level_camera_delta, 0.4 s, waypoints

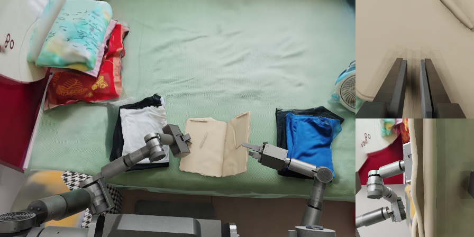R 280 1009 339, -88 23 42, 24 97 -2, 79. L 49 1186 432, 54 81 23, 39 0 -92, 9. Camera 1194, 0 90 43, 100 1 0

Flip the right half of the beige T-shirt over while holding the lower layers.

R517510502499503481501 L500500500500500500499
